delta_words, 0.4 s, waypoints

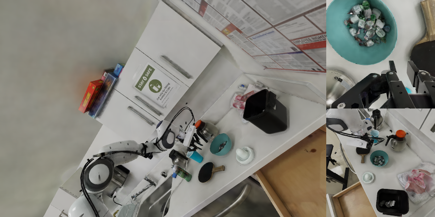R -146 429 883, 8 98 20, -89 16 -43, 24. Camera 597, -9 7 99, 59 81 0

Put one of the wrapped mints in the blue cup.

R right 121 down 73 away 54 tipnear 6 ccw 31 tipright 7 open 1
